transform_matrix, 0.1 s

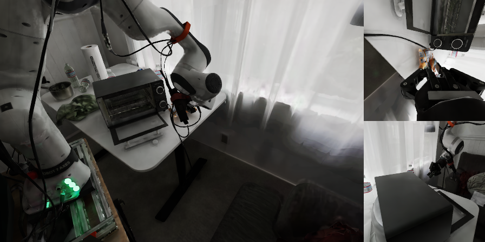R 571 61 131, 11 75 -65, 6 65 76, 24. Camera 145 -581 632, 42 66 -63, 81 -58 -6
matrix: -0.992 0.063 0.110 0.571 0.125 0.651 0.749 0.061 -0.025 0.757 -0.653 0.131; gripper: 0.024

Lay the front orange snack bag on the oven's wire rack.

matrix: -0.993 0.077 0.087 0.583 0.116 0.651 0.751 0.069 0.001 0.756 -0.655 0.124
